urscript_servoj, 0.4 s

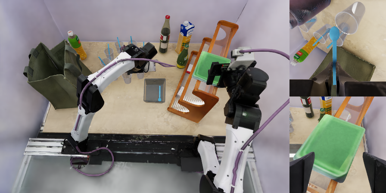R joints -15 43 68 -38 -13 -8, 254 -335 369, 97 -3 -24, 0 -100 9, 90. L joints -43 126 126 -77 -31 39, 396 81 185, 49 25 -84, -84 -13 -53, 5. Camera -144 -34 890, 46 1 -89, 2 -100 0
servoj([-0.2539, 0.7496, 1.1881, -0.6675, -0.2204, -0.1432]) # right
rq_move(0) # right
servoj([-0.7471, 2.2013, 2.2059, -1.3476, -0.5458, 0.6738]) # left
rq_move(240) # left

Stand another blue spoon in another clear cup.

servoj([-0.7360, 2.3052, 2.2447, -1.4665, -0.6367, 0.9177]) # left
rq_move(255) # left
